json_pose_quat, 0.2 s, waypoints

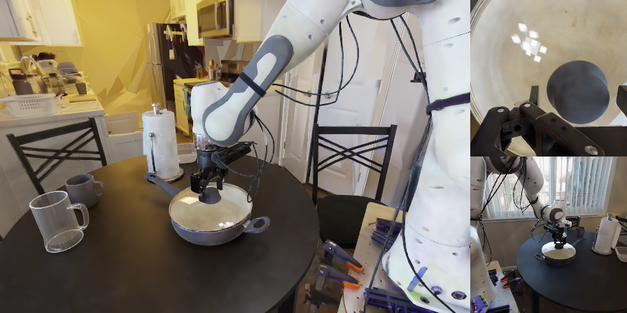R 557 98 109, 1 0 -100, 2 100 0, 81. Camera 129 577 527, 52 -75 -41, -82 -57 -1
{"arm": {"position": [0.557, 0.098, 0.109], "rotation": [0.003, 0.010, 1.000, 0.001], "gripper": 0.081}}

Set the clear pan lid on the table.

{"arm": {"position": [0.557, 0.099, 0.109], "rotation": [0.008, 0.007, 1.000, 0.006], "gripper": 0.042}}
